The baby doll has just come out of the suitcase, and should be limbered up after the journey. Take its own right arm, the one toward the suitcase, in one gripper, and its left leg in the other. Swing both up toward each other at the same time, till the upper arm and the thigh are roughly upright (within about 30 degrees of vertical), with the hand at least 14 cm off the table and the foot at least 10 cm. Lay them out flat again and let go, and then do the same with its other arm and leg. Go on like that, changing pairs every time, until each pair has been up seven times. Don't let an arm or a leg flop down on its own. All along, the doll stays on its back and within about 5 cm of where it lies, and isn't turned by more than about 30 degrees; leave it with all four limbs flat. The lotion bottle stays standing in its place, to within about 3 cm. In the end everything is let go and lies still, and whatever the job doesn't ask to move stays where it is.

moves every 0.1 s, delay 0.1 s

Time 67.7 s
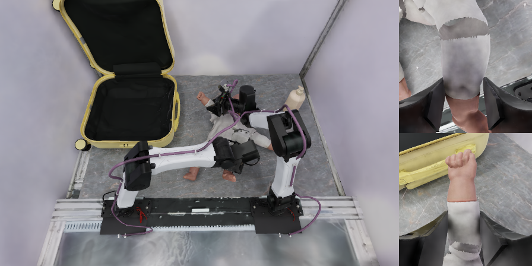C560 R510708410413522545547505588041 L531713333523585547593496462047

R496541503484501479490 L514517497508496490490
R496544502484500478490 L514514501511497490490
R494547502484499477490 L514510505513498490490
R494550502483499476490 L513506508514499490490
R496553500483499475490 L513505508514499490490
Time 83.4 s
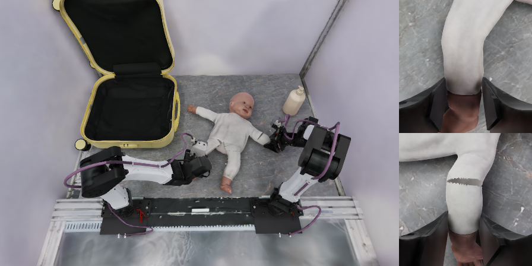C560 R577731371427553542552504585040 L497732344525567570594500467044

R506515504503498495490 L498504497
R506514504503498495490 L498504497
R506514504502498495490 L498504497
R506514504502498495490 L498504497
R506514504502498495490 L498503497
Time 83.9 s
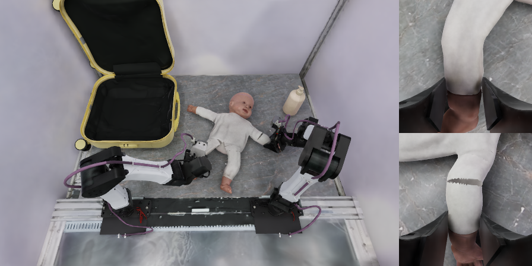C560 R577731371426553542552504586040 L497732344525566571594500467044

R506513504502499495490 L498504497
R506512504502499494490 L498504497
R506512503502499494490 L498503497
R506512503502499494490 L498503497
R506511503502499494490 L498503498
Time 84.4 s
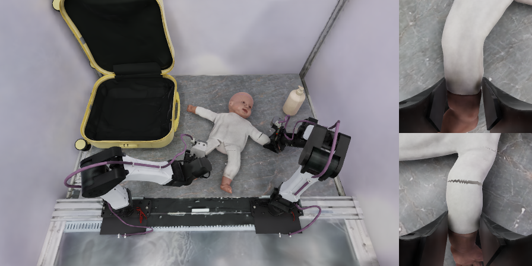C560 R577732371426552542551504586040 L497732344524566571595500468044

R506511503502499494490 L498503498
R506511503502499494490 L498503498
R506497503502499494540 L498491498499500501540
R506482503502499494540 L498480498499500501540
R502473502497501495540 L496477498499501502533
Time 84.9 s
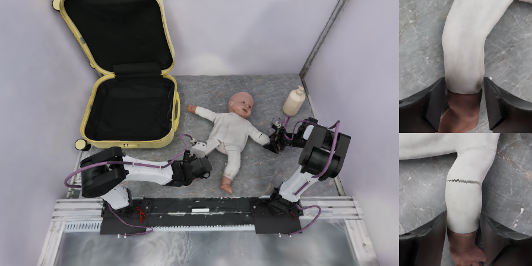C560 R577731371427553543551502586078 L494734342521569569595503469081

R497463502493502497512 L500470501501501501500
R489458508492503496507 L508462505503501497500
R482458512491503496500 L512457507503501496500
R482467510492503497500 L513460507504501495500
R481470514493504496500 L516458506504502494500
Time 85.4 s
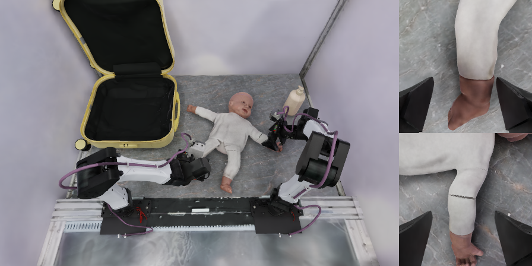C560 R573719374429557541551502586087 L492730341517572567595506469082

R479472517494505495500 L519457506505502494500
R483477515495504495500 L519460506505502494500
R478474520497504494500 L525459505505502492500
R478474524498505493500 L527461504505502492500
R480476524499505493500 L526462505505502493500
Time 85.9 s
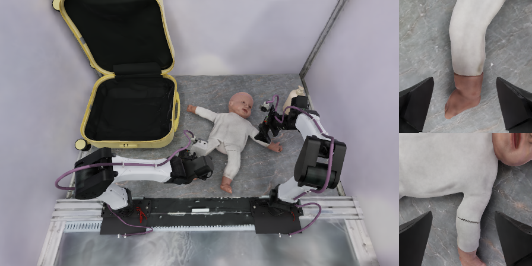C560 R563712379432564536552507585087 L496724339520572567594504467082

R474477527499503493500 L529465505506502493500
R473481529499504493500 L528470504505502494500
R471483530498504493500 L528474503505502495500
R466488531497503493500 L529474503505502495500
R465491531497503493500 L531473504506502495500
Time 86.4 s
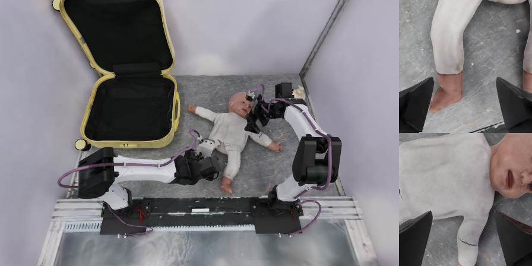C560 R550707387435569533550506586087 L504721337524571566594502465082

R466492531497503493500 L531473504506502495500
R465493529497503493500 L533474503506502495500
R464494528497503493500 L534474503506502495500
R470496524497503494500 L531474504507501494500
R469499523496503494500 L533475504507502494500
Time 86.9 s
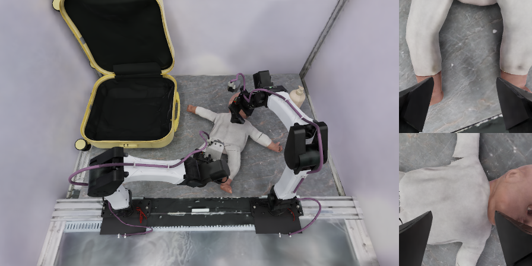C560 R536706396438573529548506587087 L512721334526572565592501461082

R468501523496503494500 L534475503507502494500
R475500520497503494500 L531474506507501494500
R472501520497502494500 L534475505507502494500
R472503519497502494500 L536476504507502493500
R467504524498502494500 L540479503507502493500
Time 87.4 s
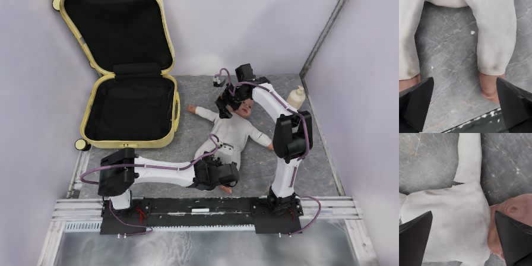C560 R524707404442577525548508588087 L522721331530571564591500458082

R465508523497501494500 L542483502507502492500
R466512520497502494500 L535488505507501492500
R469513519497502494500 L530492508507500491500
R470516519498503494500 L524493511508499490500
R470517520499502494500 L521493512508499490500
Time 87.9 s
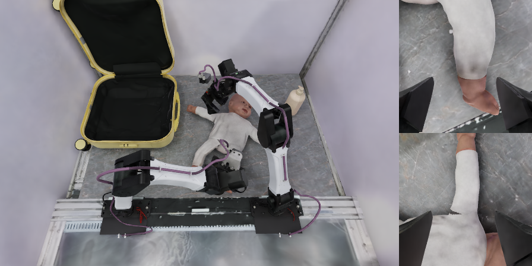C560 R512713411445581521546509588087 L528727329531571563590500456082

R469522522500502496500 L517494512507499491500
R471525521502502497500 L513496511507500493500
R477522518502503498500 L512493511507500494500
R481521515503503498500 L512492511507500494500
R483516516505502500500 L512490511507500494500
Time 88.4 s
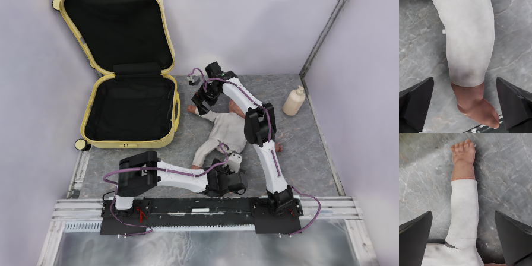C560 R503724416447583518546510588087 L529732329532570563590498456082

R484513515507502501500 L512489511507500495500
R486508514507502501500 L511488511506500495500
R489510510505502500500 L511487511506500496500
R492513504503502499500 L510486511507500496500
R494516501 L510487511506500496500
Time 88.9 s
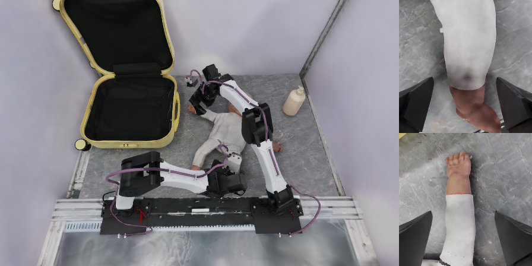C560 R500726419445581521546507589087 L529734329533570563590498456082

R495518499500502498500 L509487511506500496500
R495512501501502498500 L509486511506500496500
R494507502502501498500 L509486511506500496500
R495509500 L509486511506500496500
R496510499501501497500 L509487511506500496500
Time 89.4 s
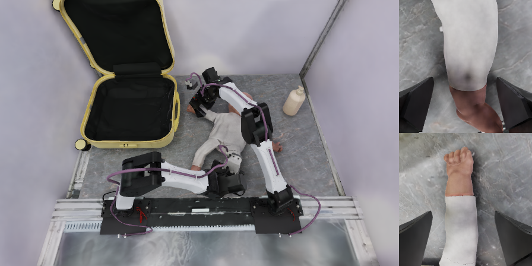C560 R500730417446582520546509588087 L529735329532570563590498456082

R497510499501501497500 L508486511506500496500
R496505501 L508486511506500497500
R496504502 L508486510506500497500
R496505502 L508486510506500497500
R496505502 L508487510506500497500
